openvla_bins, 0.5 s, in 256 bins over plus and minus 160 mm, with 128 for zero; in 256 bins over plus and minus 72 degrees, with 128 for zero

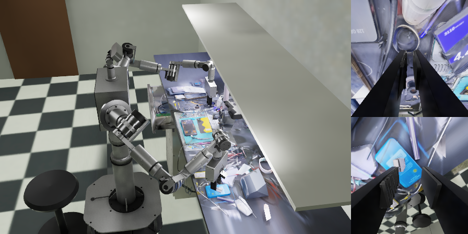R 194 323 1570, 3 83 55, -54 48 -70, 37. L 233 -101 2253, 0 83 56, 17 56 -81, 10. Camera 1218, 0 -83 -56

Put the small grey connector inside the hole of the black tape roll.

128 128 128 128 128 128 127 136 126 135 128 129 129 19
